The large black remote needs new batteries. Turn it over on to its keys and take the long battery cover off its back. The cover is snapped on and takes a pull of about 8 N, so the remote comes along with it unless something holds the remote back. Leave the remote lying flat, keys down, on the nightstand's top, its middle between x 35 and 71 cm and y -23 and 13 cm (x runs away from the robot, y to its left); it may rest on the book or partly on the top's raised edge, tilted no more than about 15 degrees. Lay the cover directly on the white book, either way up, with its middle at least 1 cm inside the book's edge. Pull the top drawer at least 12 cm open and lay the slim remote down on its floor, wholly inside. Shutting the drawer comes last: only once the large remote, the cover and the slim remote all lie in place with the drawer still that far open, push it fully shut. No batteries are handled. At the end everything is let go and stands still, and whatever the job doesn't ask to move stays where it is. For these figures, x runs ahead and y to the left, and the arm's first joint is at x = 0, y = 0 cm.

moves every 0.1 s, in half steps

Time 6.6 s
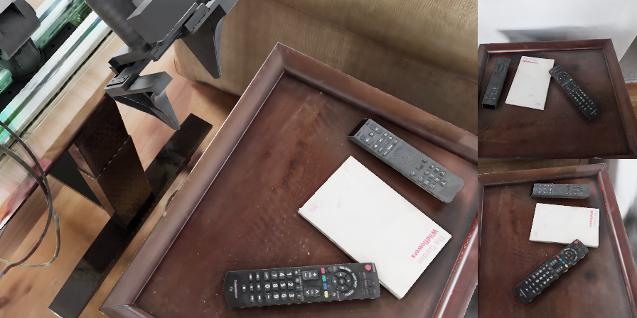C566 R491627325562567459445501417073

R513522484490494507500
R526546469480488515500
R521560469481486521500
R517596469482482534494
R515612465477480538493
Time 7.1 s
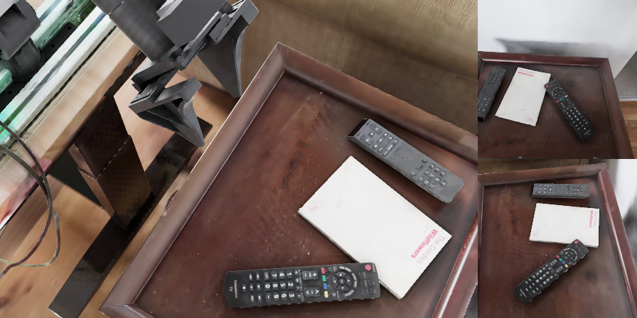C566 R498629319566561455450490414066

R511606469481482537500
R507612471478482540500
R511608465475480539500
R507602471479482537500
R505612472478482540494
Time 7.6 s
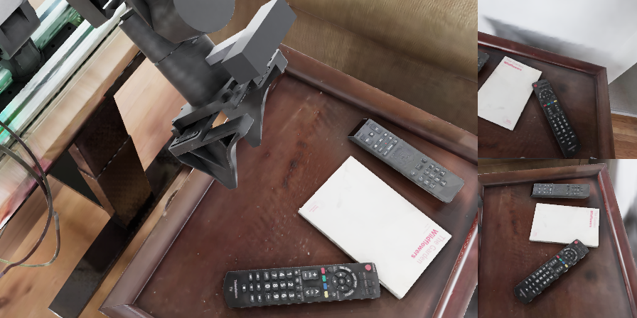C566 R504639312563561452460472412064

R510612467475482539494
R504604474479482537500
R501612473479482542500
R506612469474480542500
R502604475477482538500
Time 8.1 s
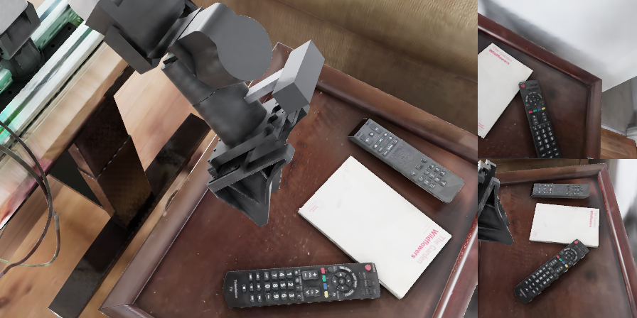C566 R511651303561559447474452416058

R499612477479482542494
R499606477478484540494
R501604478480484539500
R492586491486488534500
R491574493489488529500
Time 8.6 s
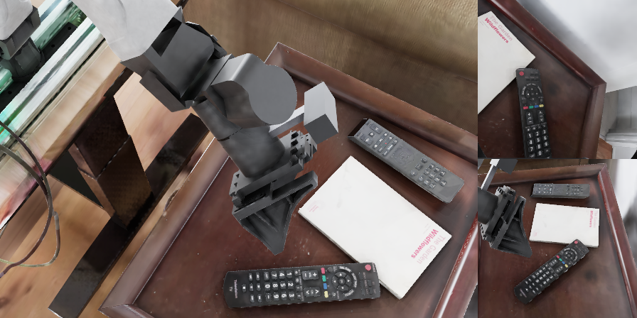C566 R515663297558560445489439422051

R494562492489490524500
R494566492489490524500
R493568494491492526500
R494560496492492523500
R494554496494494520500
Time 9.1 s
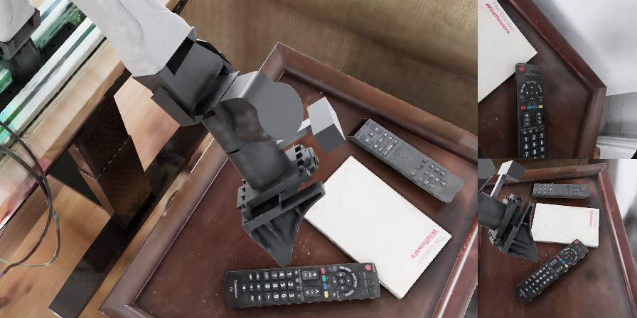C566 R516668295556560443496433426051

R496550495493494518500
R496548495495494518500
R497546497495494518500
R496540500496496515500
R496534500497496512500
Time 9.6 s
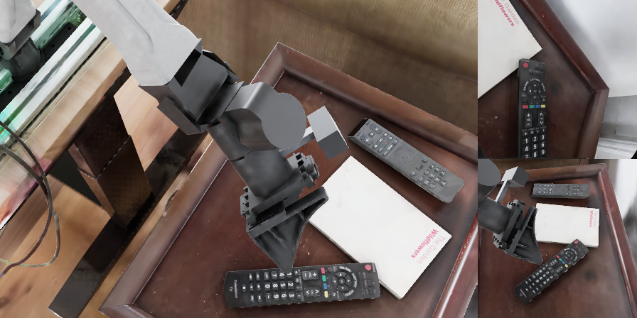C566 R517671293556560443501430428051

R494530501498498512500
R494532502498498512500
R493532503500498511500
R493532503500498511500
R495528504500498511500
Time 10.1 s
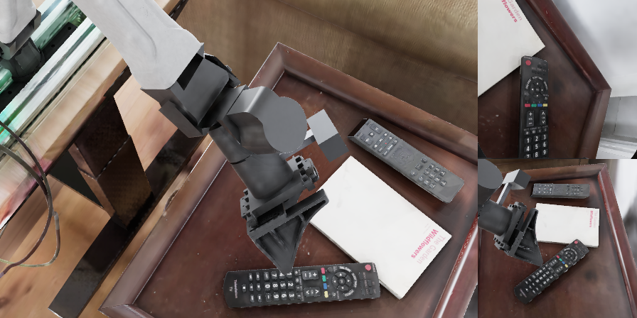C566 R517673293555561443503430429051

R495518504501500506500
R497508503
R496502502
hold
hold
R520516502
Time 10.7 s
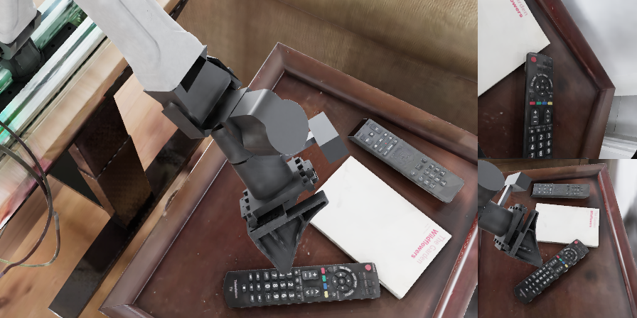C566 R516675293553562443505430429051

R545530502
R550544505
R543546503
R525538498500504496500
R513532494499506494500
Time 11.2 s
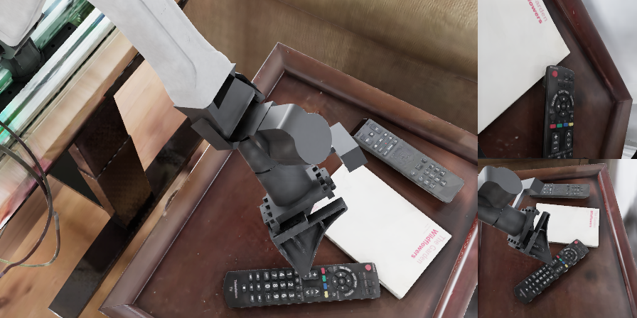C566 R523684294553563443508430429051

R508528492499506494500
R507528491502504495500
R504522483
R506510478
R509500474501502493500
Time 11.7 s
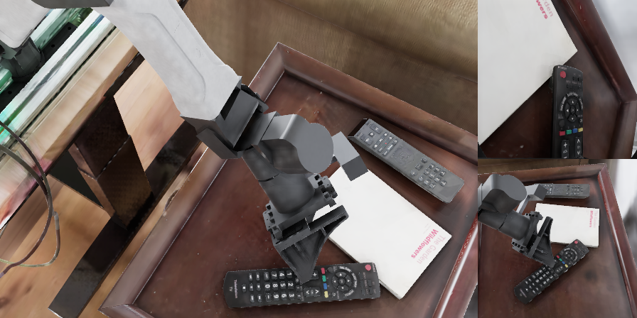C566 R524688294552563443507430429051

R506500478502502495500
R502500475
R501500473
R501500471
R501502471
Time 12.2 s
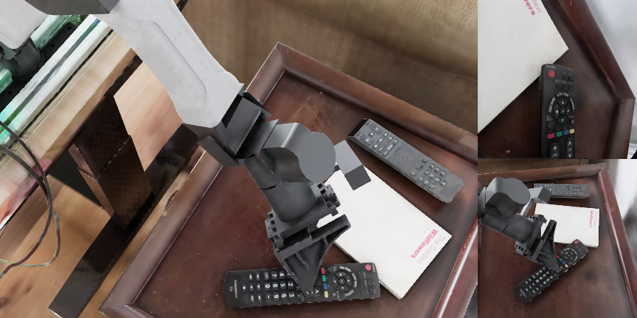C566 R524688290552562441505429430051

R502504480
R503504486
R502504490
R502502490
R500502491
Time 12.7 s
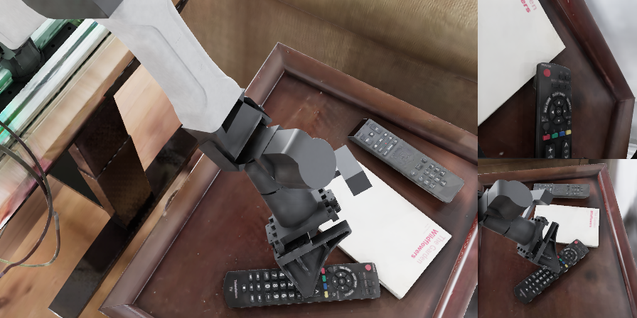C566 R525688288552562441505429429051

R501502493
R500502496
hold
hold
hold
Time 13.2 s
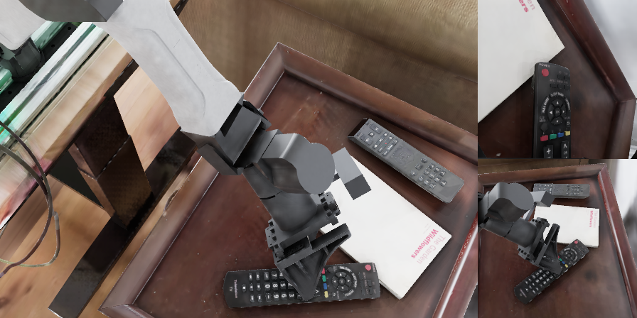C566 R525689288553562442505430429051

hold
R499500498500500500460
R499500498500500500460
R499498498500500500462
R497498499500502500481
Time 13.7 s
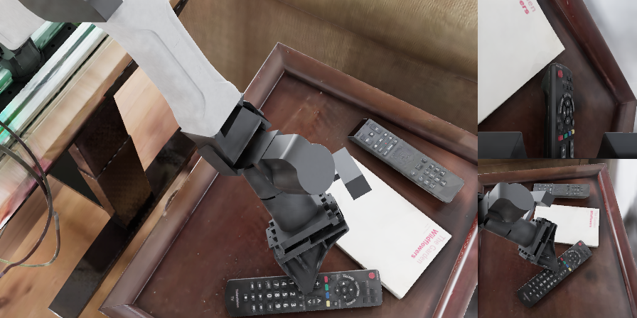C566 R525689288554562443505430428018

R498500501500502500483
R498500501500500500483
R498500501500500500483
R498496501
R498492501
R498466501
R496440502
R497428499512506497490
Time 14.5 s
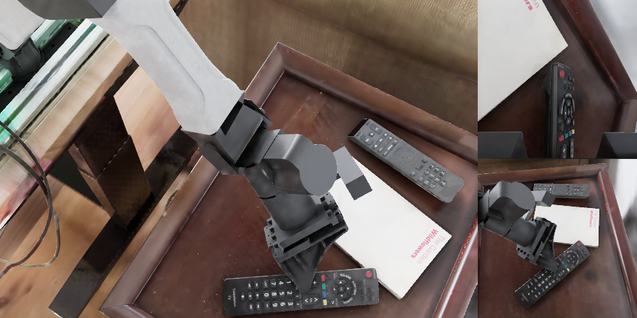C566 R523688289550567445508433426017

R504418494524512490490
R515416489531516482490
R522414486533520475490
R529414487534522472490
R535420489536522471490
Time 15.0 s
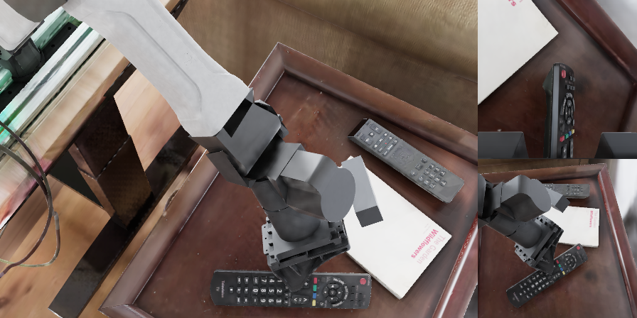C566 R521682288543580458500454411016

R532434493538520473490
R528454494542520475490
R523476497543520479490
R520488500546520480490
R519490505546518480490
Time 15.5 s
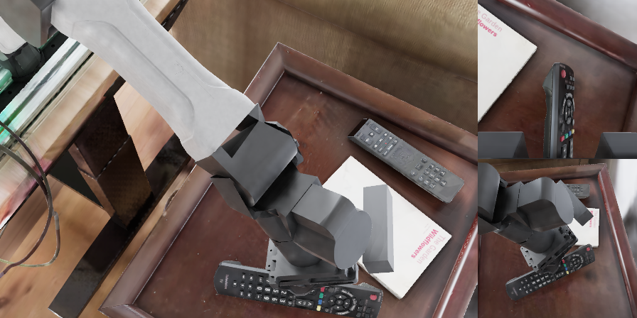C566 R522676286544586472485477404016

R523484503545518478490
R525482502544518476490
R525484502546518476490
R524488505546518476490
R522490506546518476490
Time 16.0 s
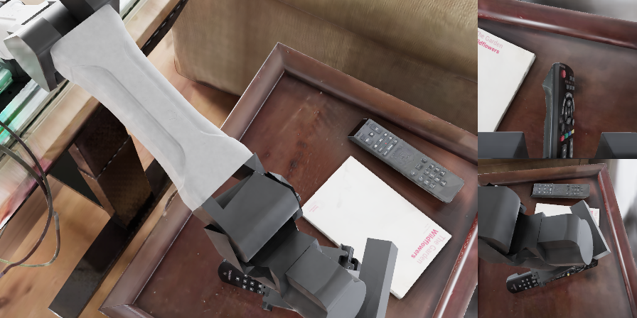C566 R522676284549587494470510405016

R523492508545518474490
R523490508547518473490
R521492508547518473490
R521492508547518473490
R520492511549518472490
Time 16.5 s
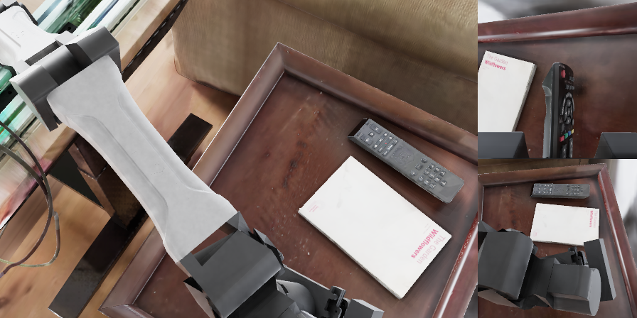C566 R523678283560580509461539416016

R520492511549518472490
R520492511549516472490
R521494508549516472490
R521498508538512477490
R520500511529508481490
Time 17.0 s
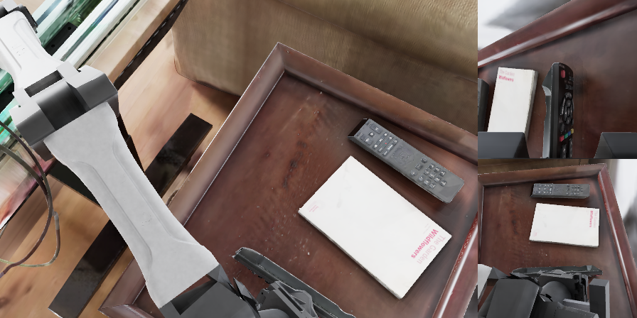C566 R524682282570568521459563434016

R518500512520506485490
R513502516517504488490
R504506520517502495490
R500510520516500497490
R502512514512500497490
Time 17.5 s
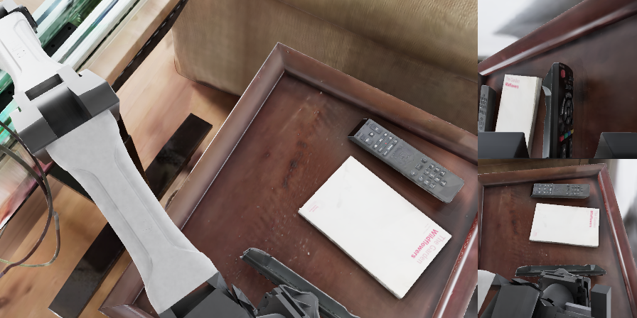C566 R526683282574564522461567437016

R502518514512500497490
R502520514510500498490
R502514514510500498490
R498512516511500500490
R498510516511500500490
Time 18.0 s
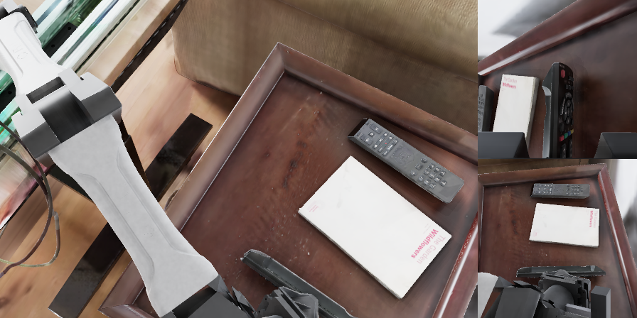C566 R526684282574563522461568437016

R498510516511500500490
R500508515511500500490
R500508515511500500490
R499508513508500499490
R498506512506500499490
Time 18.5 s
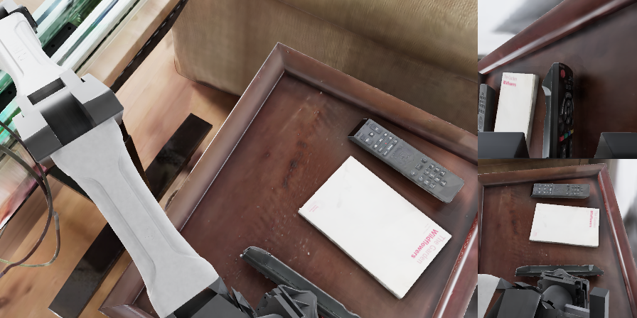C566 R526685283574562524461570440016

R501500506
R503494501
R502494499
R502496499
R502496499
R502496499
R502496499
R502496499
R502496499
R502496499
R501496497498500501514
R499496498
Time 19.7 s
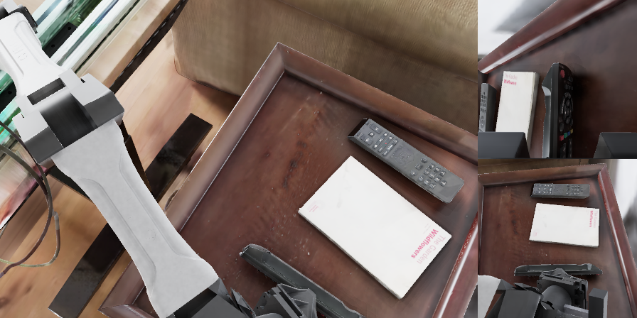C566 R526686284575562525461571441023

R498496496498500501518
R498496496
R491494484
R484492474
R483472461
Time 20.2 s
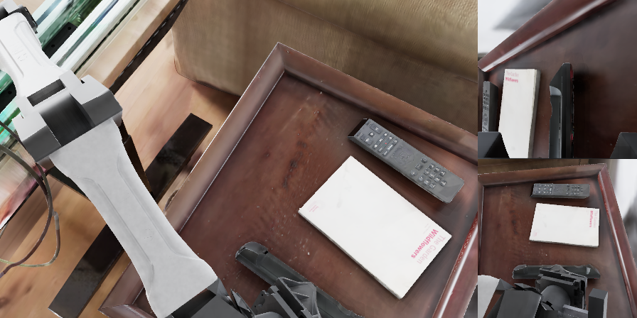C566 R524684284573563526460571443032

R485462454494500496500
R484464472486500502500
R486470489475498507500
R483486507466500517500
R482480510455500522500
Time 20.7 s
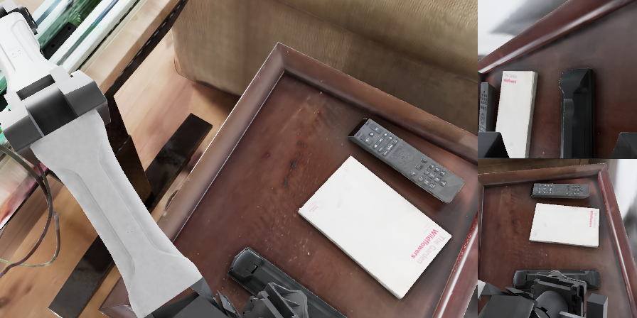C566 R521680280572566522457567439032

R486478517448500527505
R487486521447500529505
R482500519448502531505
R475510513450504535500
R471510508453504533500
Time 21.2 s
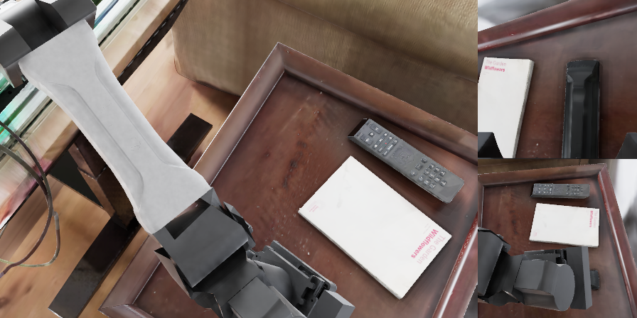C566 R520678287562578501451540423037

R475504502456504530500
R478498499460504524500
R479494496462504523500
R480492498466504521500
R482492499465502520500
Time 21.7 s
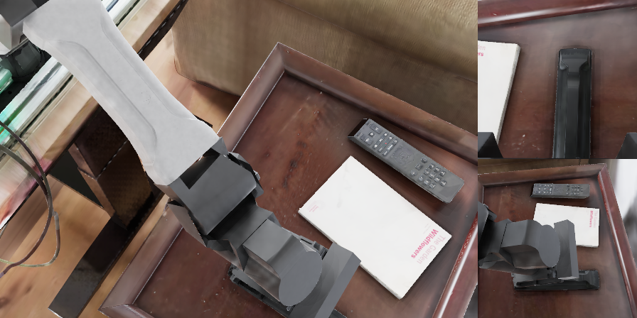C566 R517680290550585484446516417037

R484490498469502518500
R487488495478502514500
R490486491484502509500
R493486488487500506500
R493486490490500502500
